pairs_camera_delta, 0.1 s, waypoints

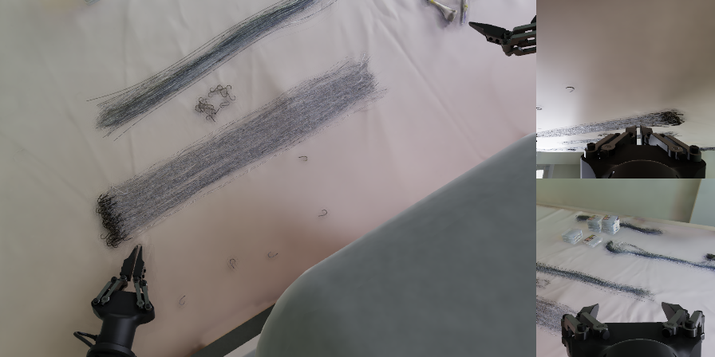R 307 -246 921, -65 -39 66, 60 -79 13, 89. L -205 115 1057, 9 -78 62, -99 -10 2, 7. Camera 1091, 0 -17 -98

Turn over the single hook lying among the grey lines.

L: position x=+0 y=+3 z=+11 rotation rx=-0.2 ry=+0.1 rz=+0.2 grip=-2
